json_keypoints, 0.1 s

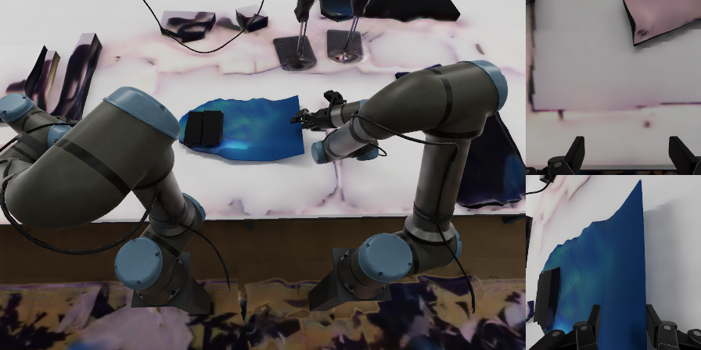R 557 -150 61, 37 67 -65, 0 -70 -72, 50. L 319 589 117, 0 0 -100, -1 -100 0, 88. Camera -178 19 970, 49 -3 -87, -3 -100 2
{"right": {"points": [512.6, -229.9, 138.3, 557.1, -125.6, 85.8, 557.3, -174.2, 35.8]}, "left": {"points": [319.0, 589.2, 237.3, 318.3, 535.7, 117.1, 319.9, 643.3, 117.4]}}

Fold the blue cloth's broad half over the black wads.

{"right": {"points": [517.7, -222.8, 134.5, 557.9, -115.1, 85.4, 557.8, -161.8, 33.0]}, "left": {"points": [319.0, 589.2, 237.2, 318.3, 535.8, 117.1, 319.9, 643.0, 117.3]}}
